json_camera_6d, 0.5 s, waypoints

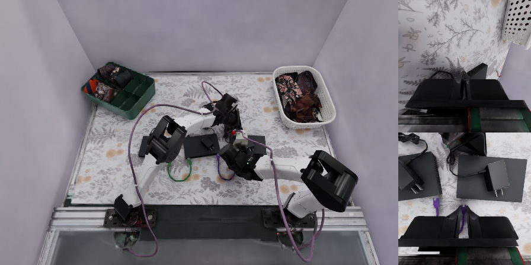R 153 117 1013, 1 -25 97, 100 -2 -1, 12. L 200 -4 1088, 67 19 72, 75 -21 -63, 0. Camera 950, -2 -52 -85
{"right": {"position": [0.153, 0.117, 1.013], "rotation": [-0.020, -0.968, -0.248, 1.000, -0.017, -0.011], "gripper": 0.012}, "left": {"position": [0.200, -0.004, 1.088], "rotation": [-0.033, -0.957, 0.287, 0.746, -0.215, -0.631], "gripper": 0.000}}

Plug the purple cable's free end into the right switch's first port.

{"right": {"position": [0.152, 0.115, 1.007], "rotation": [-0.030, -0.972, -0.234, 1.000, -0.031, 0.000], "gripper": 0.000}, "left": {"position": [0.196, 0.000, 1.087], "rotation": [-0.012, -0.946, 0.324, 0.758, -0.220, -0.614], "gripper": 0.000}}
